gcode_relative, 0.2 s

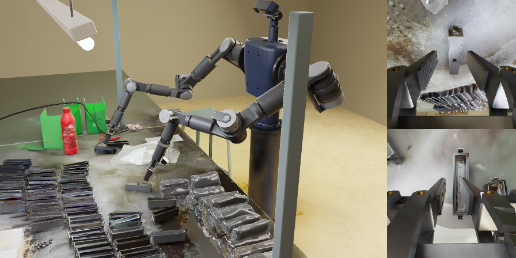R 687 -547 82, 45 -2 -89, -26 -96 -11, 23. L 576 -61 77, 36 -21 -91, 49 87 0, 47. Camera 984 1681 956, -32 -88 -34, -94 34 0

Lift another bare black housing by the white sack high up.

T1 G91 G1 X7.6 Y0.0 Z-14.0 A-0.1 B-0.2 C-0.5 S17.9
T2 G91 G1 X-4.8 Y2.5 Z28.1 A0.0 B0.0 C0.0 S47.7
